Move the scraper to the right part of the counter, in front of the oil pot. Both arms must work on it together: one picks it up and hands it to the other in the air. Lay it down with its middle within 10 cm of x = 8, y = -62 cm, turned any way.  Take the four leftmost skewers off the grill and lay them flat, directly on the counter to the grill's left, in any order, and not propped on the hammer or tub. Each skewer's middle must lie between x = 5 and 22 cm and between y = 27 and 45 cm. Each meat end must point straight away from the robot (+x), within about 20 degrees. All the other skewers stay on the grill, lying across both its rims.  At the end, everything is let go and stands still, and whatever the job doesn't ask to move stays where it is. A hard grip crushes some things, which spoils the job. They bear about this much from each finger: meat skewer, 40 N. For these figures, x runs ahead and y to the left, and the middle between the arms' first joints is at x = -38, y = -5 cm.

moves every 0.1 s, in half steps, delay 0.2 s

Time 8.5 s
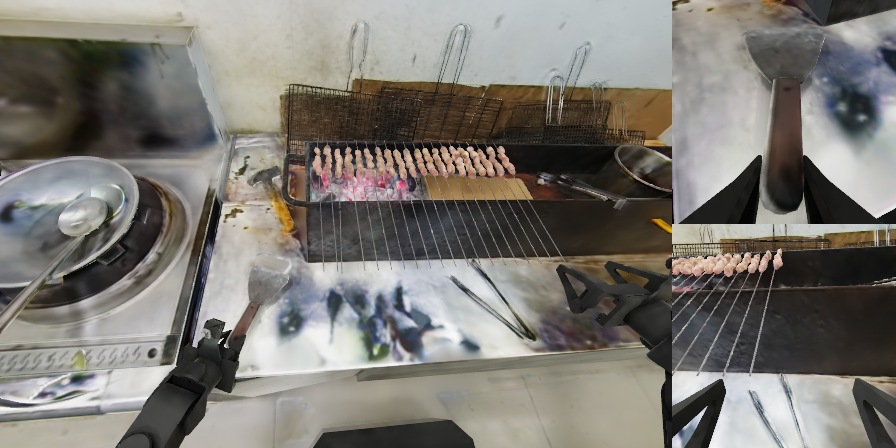C556 R618602300487537592599503512099e642627192 L458654281525565572594500467030e456602173

R517496453499474488500 L573470489502526500490
R507496452499472490500 L575476487500526502490
R505498454499474490500 L581482485498526500490
R501500456499474490500 L581482487498526500490
R490504461499472490460 L581484489500526500490
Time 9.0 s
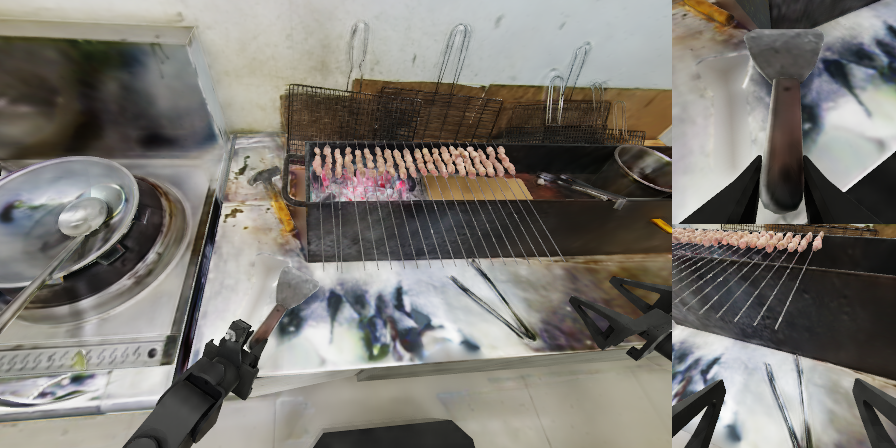C556 R618604289467542584593499537099e658622184 L472646278538564567587501451030e455601171

R486508465499472490460 L581484491500526500490
R478514473497470492465 L582486495500526500490
R475520476495470492485 L584484499502526500490
R471526486495470492500 L586480507502526498490
R470528494495472492500 L588482508502526496490
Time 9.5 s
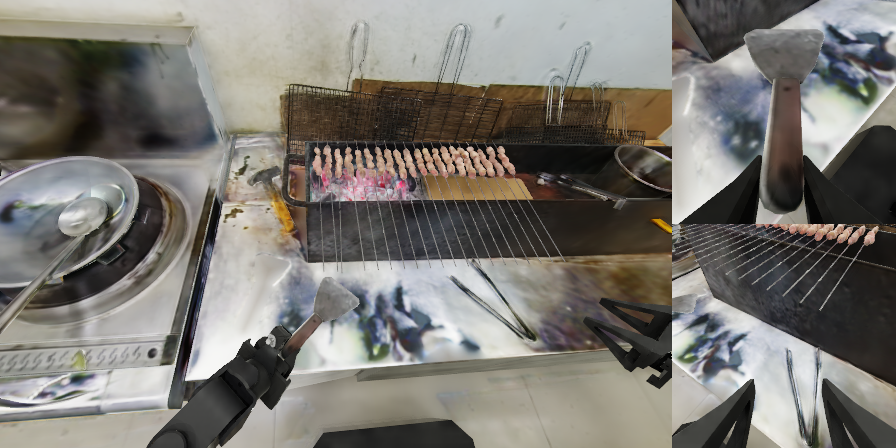C556 R613605280449545573581495559050e669615182 L489643274550566556575500434030e455601173

R470524502495472492500 L592488508502526496490
R470522504495472492500 L596492506502526496490
R472524506495472492500 L600490508502526496490
R472526504495470492500 L598490510502526496490
R474528504495472490500 L596488510502526494490
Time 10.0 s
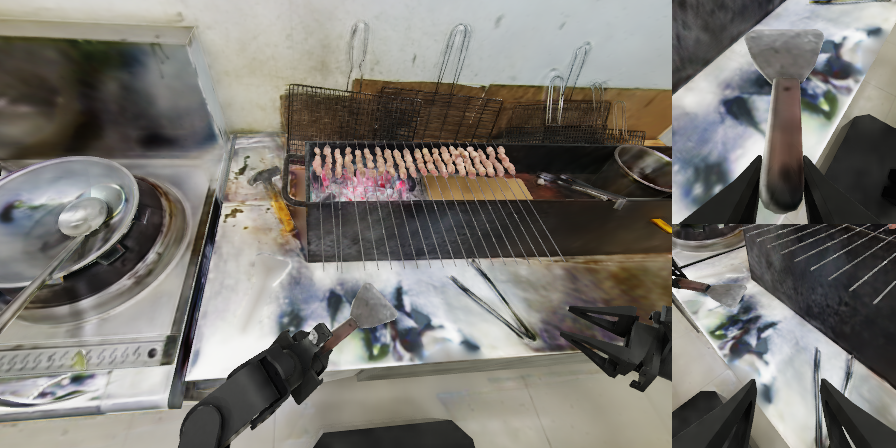C556 R604610278434550556562495578049e675612190 L506641274559567545561500420030e456602180

R476528504495472490500 L596490508502526494490
R472526504495472492500 L596492508500526496490
R474526506495472492500 L596494508500526498490
R474526506495472492500 L596492508500526496490
R476528506495474492500 L592494508500524496490
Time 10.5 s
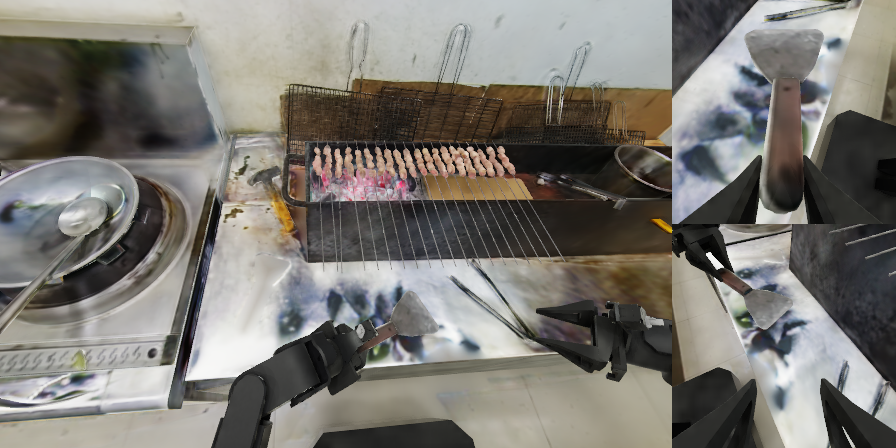C556 R594615277424555535539495592049e676609203 L524639274568566532543500410030e460606191

R476528504495474492500 L590496508500524496490
R472528504495472492500 L590498508498524498490
R470522506494474494500 L586498509498522498490
R474518506494480496500 L578496509500520496490
R472516502496482498500 L564500508498516498490
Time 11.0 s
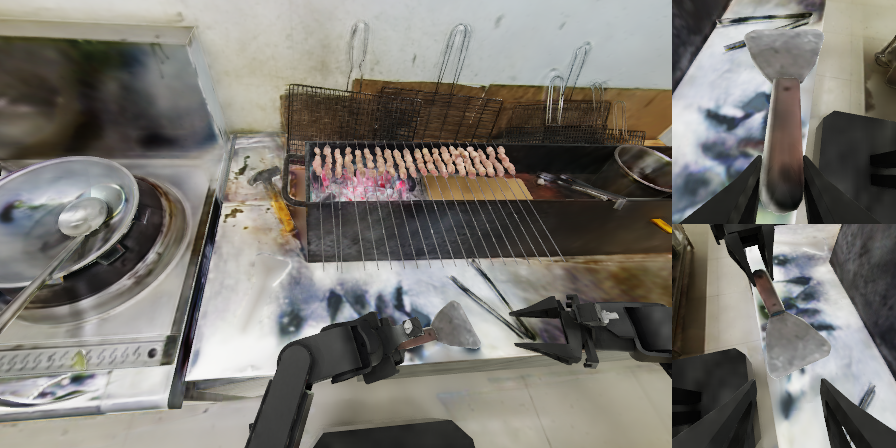C556 R587621277422561514514496599049e675606216 L542638275573566519524500403030e467609203

R476510500496490500500 L542502507498510500490
R476506502496492500500 L538500506498510498490
R478504501498490500500 L538500504500510498490
R476502502498490502500 L544498507500510498490
R478502501498492502500 L542496505500510498490
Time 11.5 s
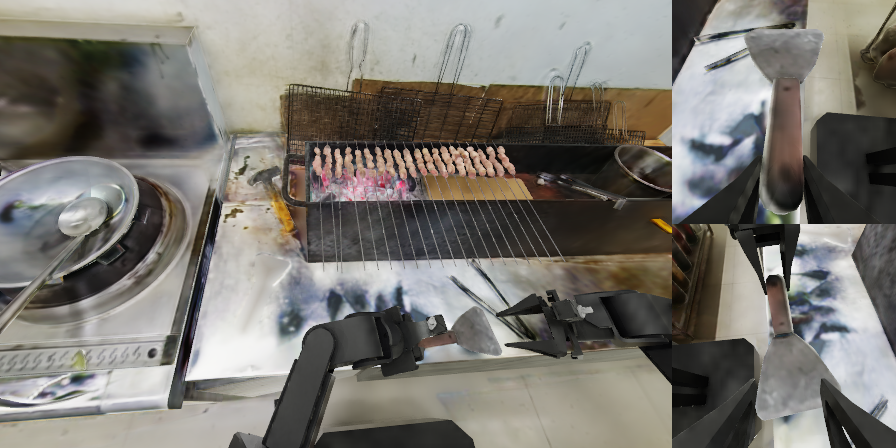C556 R584624277424565503503498600049e673604223 L551637275575565511515500401030e471610210

R480504499498492502500 L534500506500508500490
R480502499498492502500 L532500506500506500490
R478500501498492502500 L534500506498508500490
R480500501500492502500 L536498504500508500490
R482498501 L530496506500506498490
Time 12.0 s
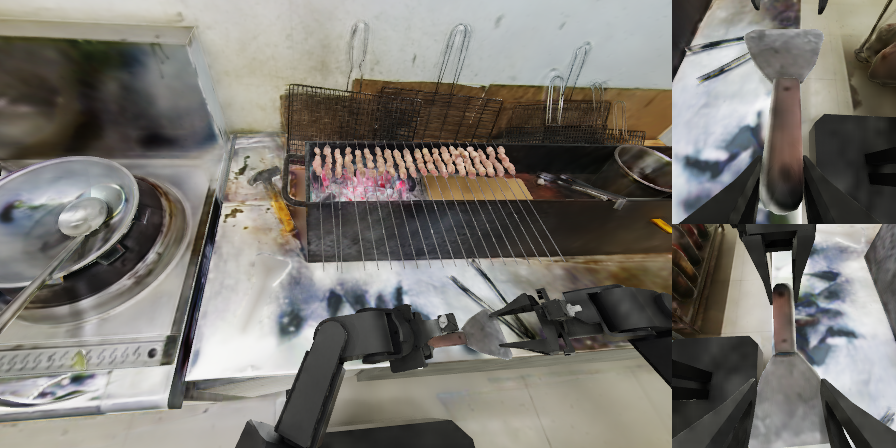C556 R582626277424565498496499600049e671603227 L555637275575565508510500401030e474610213

R486498501 L524498504
R486498501 L520500505
R488496501 L520500505
R488496499 L520500505
R490498499 L516498503
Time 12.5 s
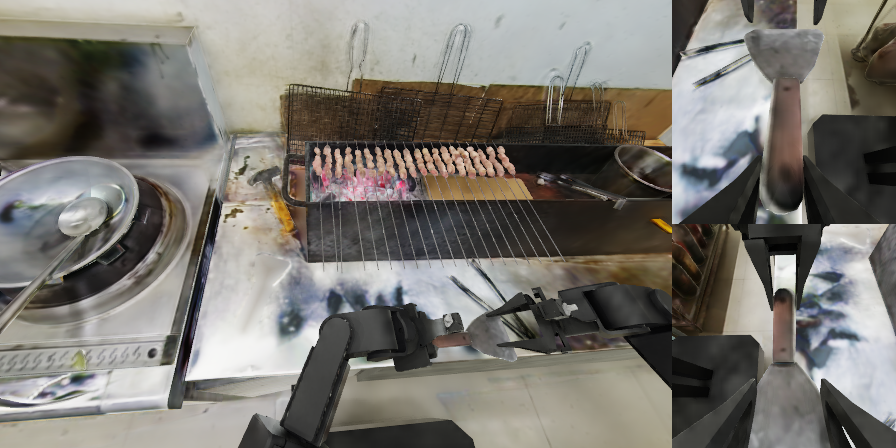C556 R581626277424565496494499600049e670603228 L557637275576565506509499400030e475610214

R494500500 L506502502
hold
hold
hold
hold
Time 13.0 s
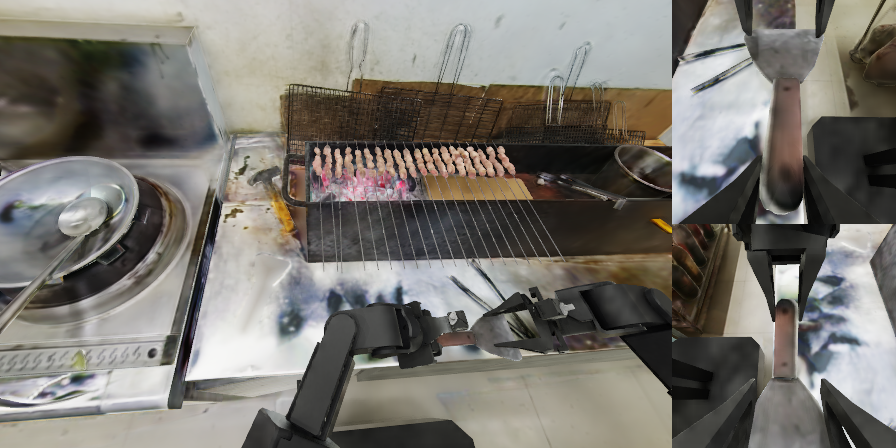C556 R579626277424564495494499600049e669604229 L559637276576564505507499400030e476610216

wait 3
R490510499
R480520499
R470526494
R474528492
R481530491
R490522493
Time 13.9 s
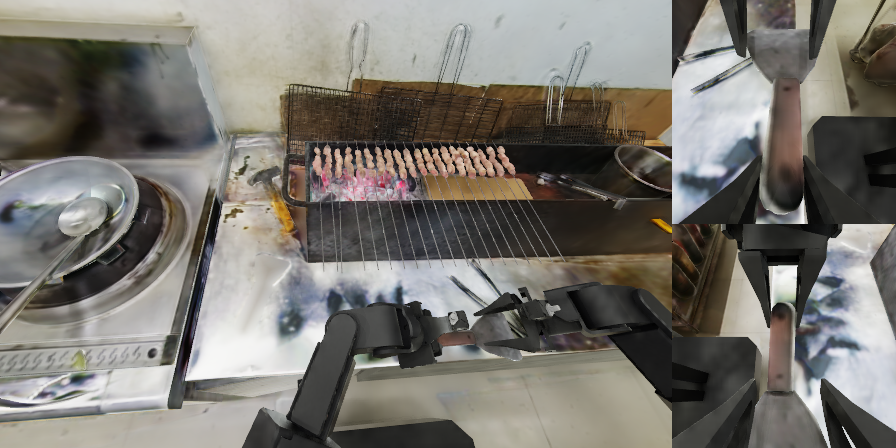C556 R575628278424565496493498600049e666606230 L559637276576565505507499400030e476610216

R494518494
R496518496
R494522494
R493520492
R494520494
